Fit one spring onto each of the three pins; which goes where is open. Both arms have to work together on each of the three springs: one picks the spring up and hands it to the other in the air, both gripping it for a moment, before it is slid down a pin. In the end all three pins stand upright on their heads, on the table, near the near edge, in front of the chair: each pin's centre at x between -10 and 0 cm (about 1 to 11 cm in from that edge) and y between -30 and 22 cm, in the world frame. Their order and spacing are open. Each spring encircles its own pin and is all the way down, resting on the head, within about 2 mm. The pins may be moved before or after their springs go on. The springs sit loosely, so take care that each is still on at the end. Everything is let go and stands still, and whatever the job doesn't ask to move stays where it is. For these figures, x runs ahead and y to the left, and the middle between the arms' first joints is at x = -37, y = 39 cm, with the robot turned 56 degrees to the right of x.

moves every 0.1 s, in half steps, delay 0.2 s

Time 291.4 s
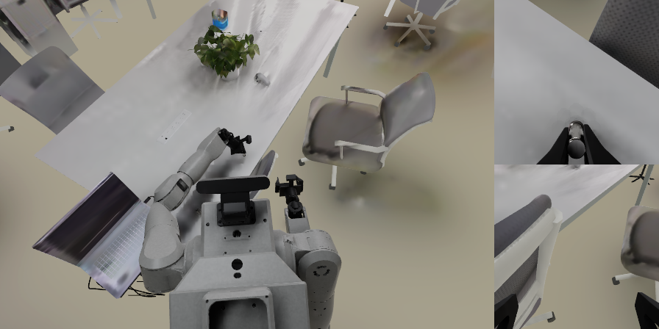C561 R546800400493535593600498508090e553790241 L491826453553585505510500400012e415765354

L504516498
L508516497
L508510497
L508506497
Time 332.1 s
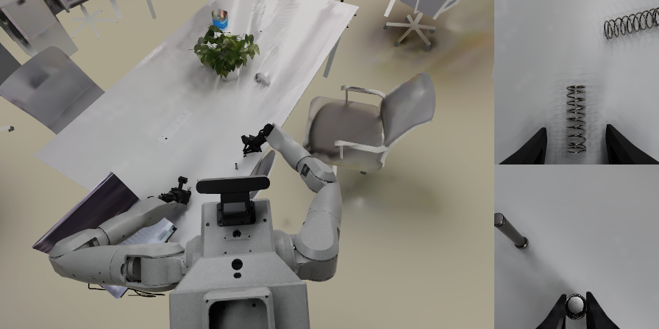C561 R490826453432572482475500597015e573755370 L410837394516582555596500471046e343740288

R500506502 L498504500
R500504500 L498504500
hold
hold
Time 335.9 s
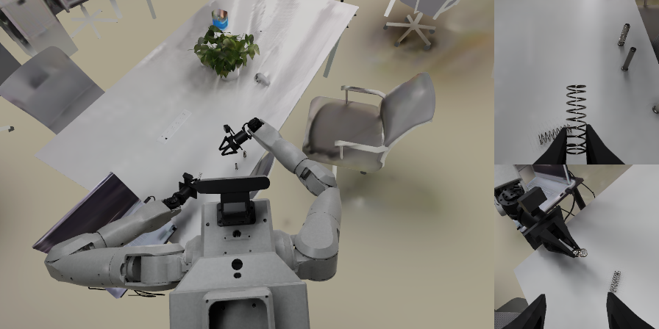C561 R460781424419530450465543583046e572759367 L432807400539543582591495459015e342738284

R456504445479498512500 L529472508515504493500
R467512457485498507500 L522482504508502497500
R480514470494498502500 L524478506510502495500
R489516481 L530472506513504493500
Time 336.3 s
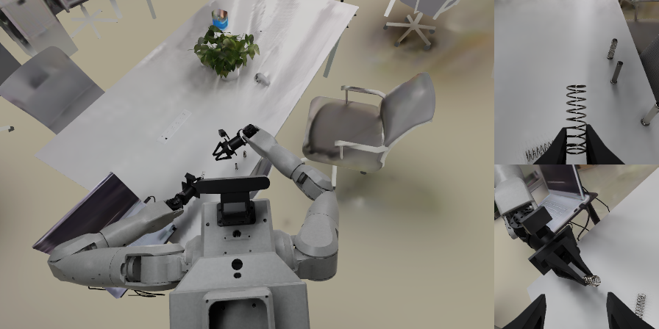C561 R453781416418519446461550577046e570763364 L437804401542536583590495457015e343741285

R493512485 L530474506513504493500
R497508490 L518484505508502495500
R498506494 L514486503506500494500
R500504498 L514486503506500496500
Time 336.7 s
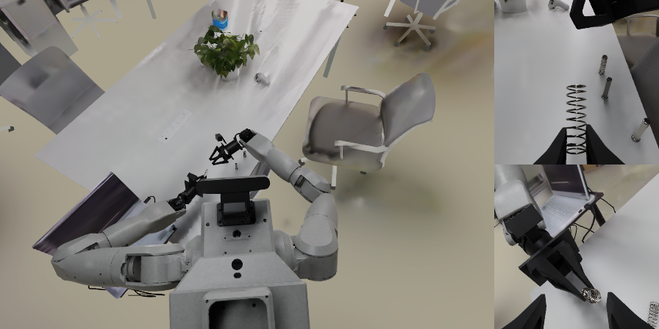C561 R450783412418518445461551576046e568766362 L442800402545527585589495454015e345743285

L514484503506502496500
R500502498 L514484505506502496500
L512486505506500496500
L512486505506500496500
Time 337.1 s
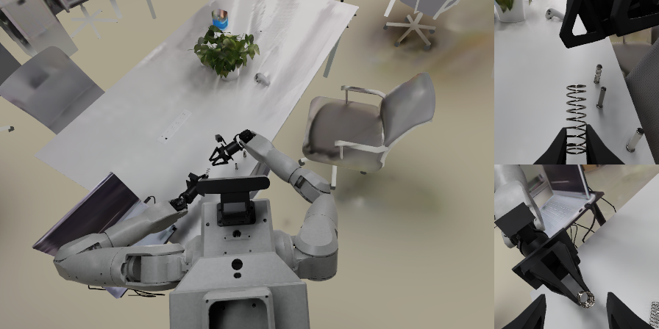C561 R450783411418518445461552576046e568766362 L444798402547523585588494453015e345744286

R500502498 L512486505506502496500
L506490502
L502494502
L502496502
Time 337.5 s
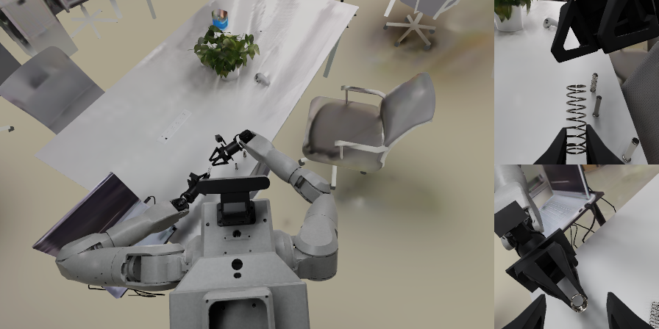C561 R450783411418518445460552576046e568766362 L446795402548518586588494452015e346745286

L500496502
L502496502
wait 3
R494510494
R491516487
R491520485
R495514488
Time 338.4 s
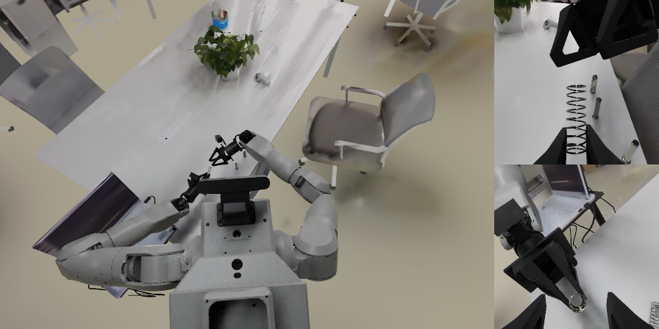C561 R449784411418518446461551576046e568767361 L446795403548518586588494452015e346746286

R495510492
R494506494
R495510492
R493512489
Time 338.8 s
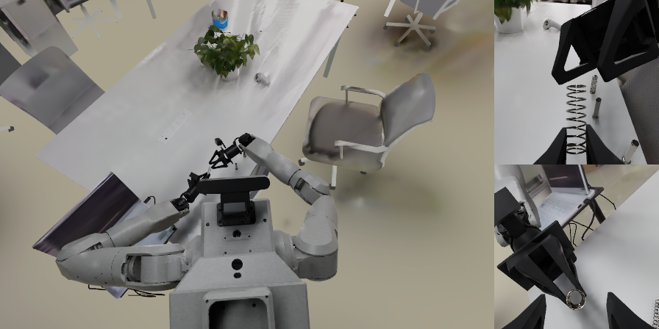C561 R449787409418518446461552576046e568768360 L446795403548518586588494452015e346746286

R495508490
R494504494
R496502496
hold
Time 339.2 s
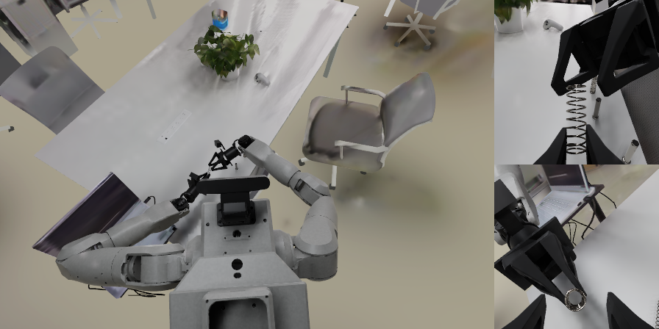C561 R448789407418518446461552576046e568769359 L446795403548518586588494452015e346746286

hold
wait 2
R500500500500500500463
R500500500500500500463
R500500500500500500477
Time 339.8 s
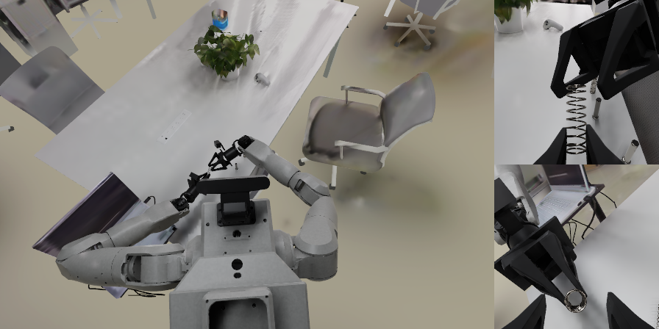C561 R448789407418518446461552576040e568769359 L446795403548518586588494452015e346746286

R500500500500500500495
R500500500500500500495
R500500500500500500495
R500500500500500500504
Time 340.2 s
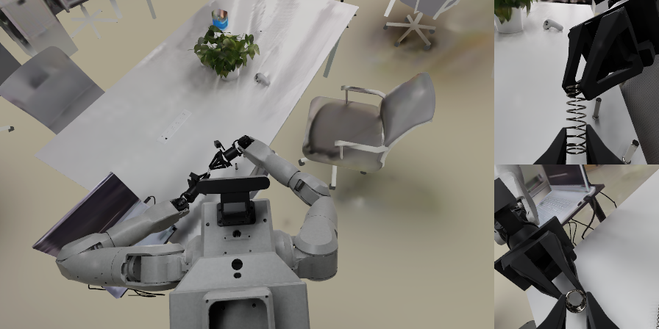C561 R448789407418518446461552576015e568769359 L446795403548518586588494452015e346746286

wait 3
L500500500500500500533
L500500500500500500533
L500500500500500500523
L498500500500500500505
hold
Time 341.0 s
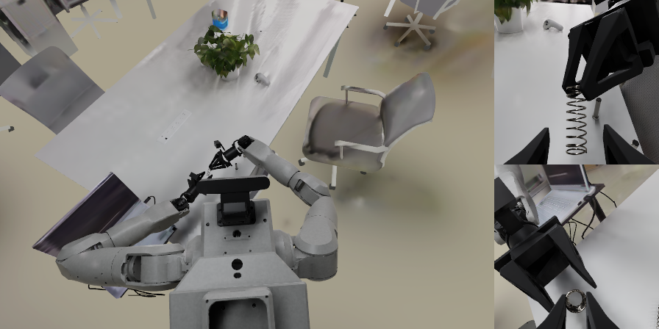C561 R448789407418518446461552576015e568769359 L446795403548518586588494452044e346746286

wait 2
R514482521506500500500 L493498487
R529466540512498499500 L486496475
R548468554520498496500 L482494469
R562472563527500494500 L478498470
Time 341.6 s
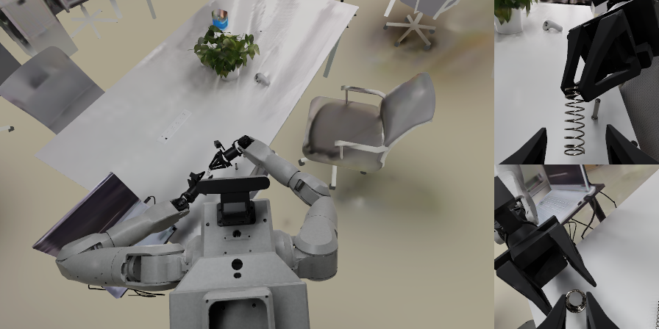C561 R448789407418518445460551576015e568768360 L447794402548517586587494452046e346745286

R564484557525500494500 L484500477
R567496549523500494500 L486498477
R565500547524498496500 L486498475
R561502541522498496500 L486498475
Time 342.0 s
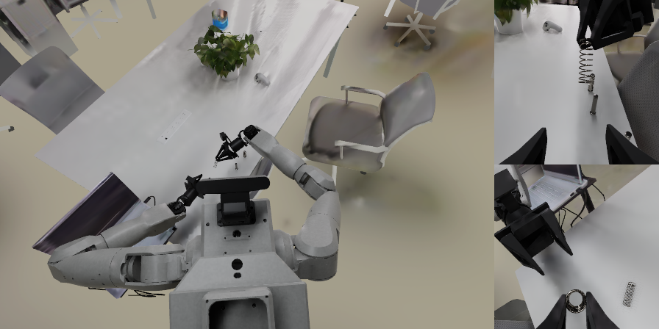C561 R457784416420528448460540583015e573762364 L444793397549517586587494452046e343741283

R565502545523500494500 L481490493498504500500
R571504547525500494500 L477480506498508498500
R565506543523500494500 L475476514498508496500
R565512543523500494500 L476470530502508496500
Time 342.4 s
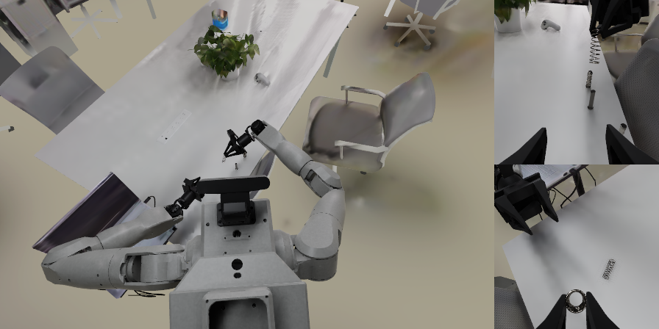C561 R468785423421539452459525588015e579758365 L442792393551518584586493450046e341736281

R567516543525498494500 L481474539500510496500
R563516541523498494500 L485478539500508498500
R559528539523500494500 L487474545500508498500
R553542536525500494500 L486474547498510496500
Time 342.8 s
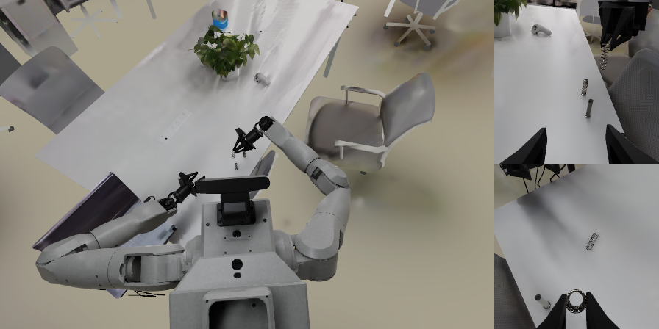C561 R479788431424549458458512590015e584754366 L439787399557516580582490444046e340732282

R542542527520500496500 L487478541500508496500
R517544509508500497500 L489476541502508496500
R496544500 L495480536498510496500
R488548493 L495482534498508496500
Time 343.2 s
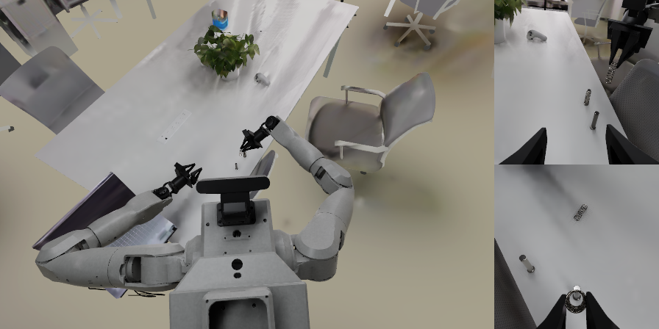C561 R488794437425557465457499590015e587753365 L435781407563515576578488438046e340732285

R487540491 L494484528e507514509
R492520495 L496486524500504496500e508514507
R500506502 L499496516498506496500
R504502504 L499502512496506498500
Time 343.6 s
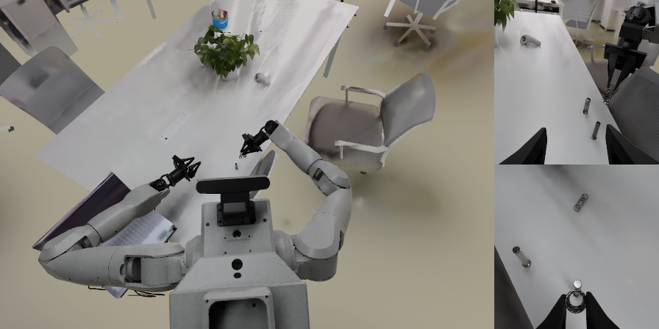C561 R487802436426558465458500591015e586755365 L434777413567513573574487435046e340733288

R506500506 L497494516
R506500506 L497488516500502498500
R504500504 L497490516500504498500
R500500502 L497494514
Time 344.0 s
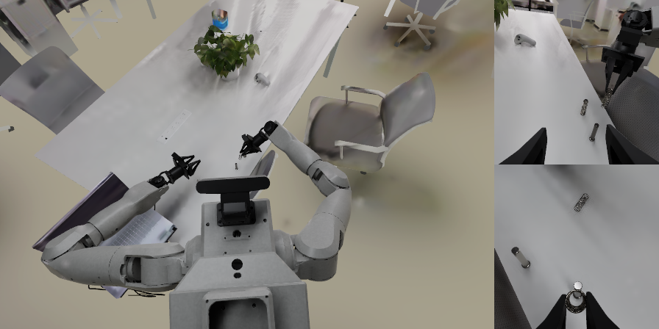C561 R486803435426557465458500591015e585755365 L434777415569513571572484432046e341735289

L497494514500502498500
L499494508
L502498504
hold
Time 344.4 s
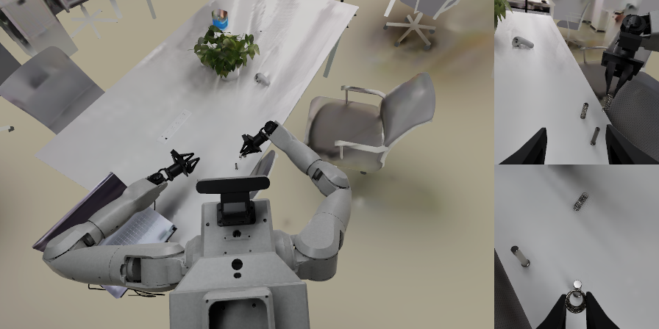C561 R486803436426558466458500591015e585755365 L433776417571513569570484431046e342735290

hold
R490510495
R481518493
R482514493
R479516486
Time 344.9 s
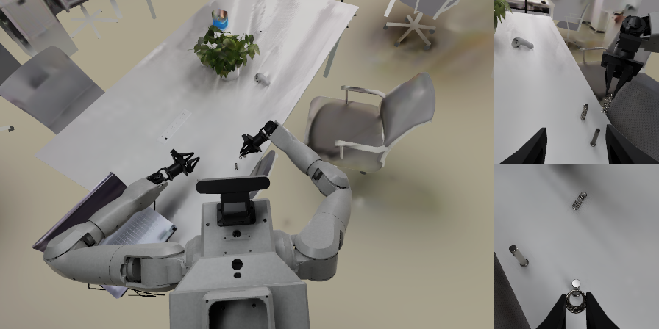C561 R486804436426558467459500591015e585755365 L433775418571512569570484431046e342736291

R481518487
R483520489
R487516489
R491514491
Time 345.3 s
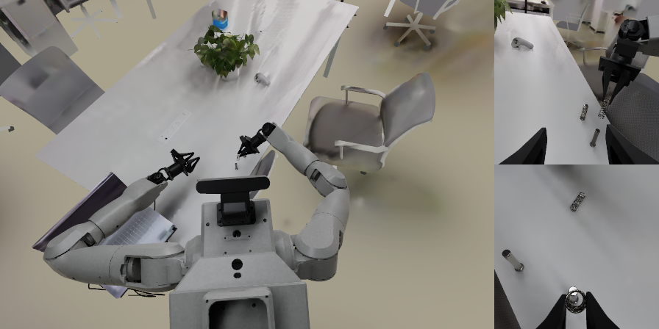C561 R483806435426558467459499591015e583757365 L433775418571512569570484431046e342736291

R492516493
R494520496
R494516494
R495512492
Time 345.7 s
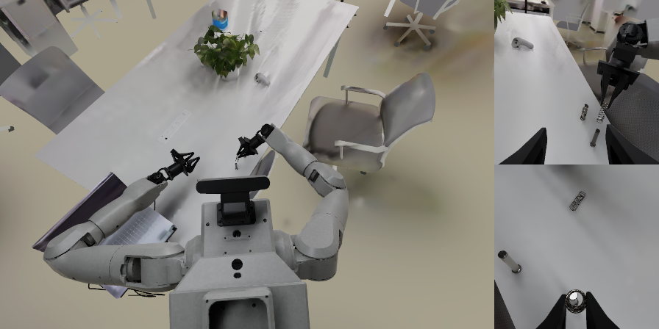C561 R482808435426558467459499591015e582757364 L433775418571512569570484431046e342736291

R494510494
R496508496
R496508494
R496506494
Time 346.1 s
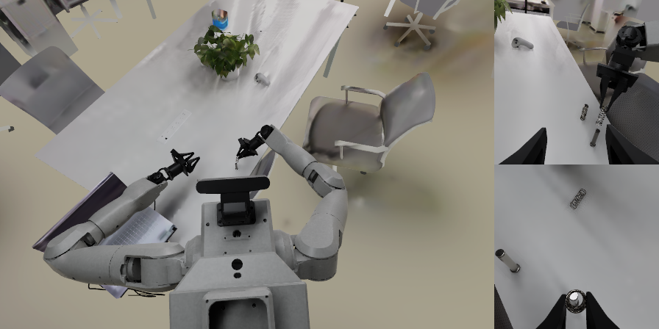C561 R482810435426558466459499591015e581758364 L433775418571512569570484431046e342736291

R496504494
R496504496
R496504496
R496504496
R498502496
hold
